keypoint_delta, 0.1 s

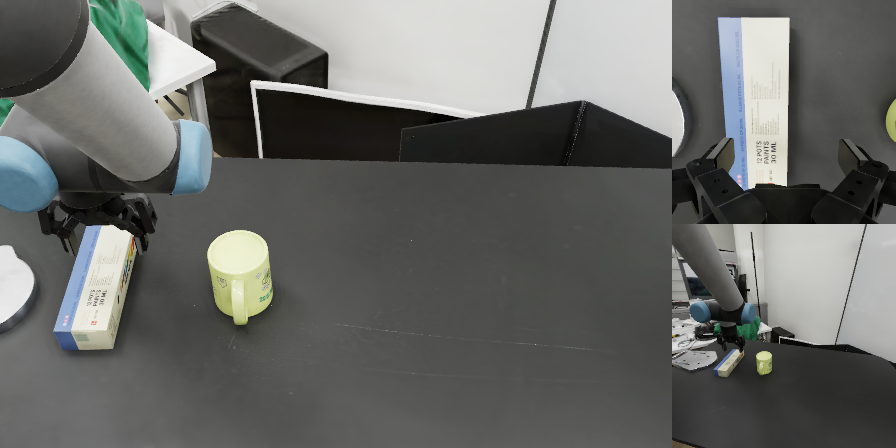R -314 713 676, -1 100 0, 100 1 3, 85. Camera 821, 0 70 71, 100 0 0

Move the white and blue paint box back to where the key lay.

R493501503505500499496500499
